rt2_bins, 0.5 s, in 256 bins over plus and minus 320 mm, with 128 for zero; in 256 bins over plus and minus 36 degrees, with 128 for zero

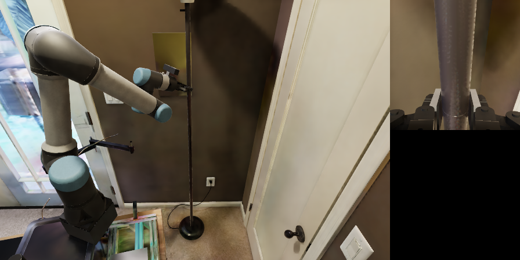R 629 -193 1323, 77 -45 -45, -51 -86 0, 21. Camera -351 -582 1799, 77 28 -58, 34 -94 0

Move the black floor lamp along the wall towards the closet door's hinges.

0 128 128 128 128 129 128 255
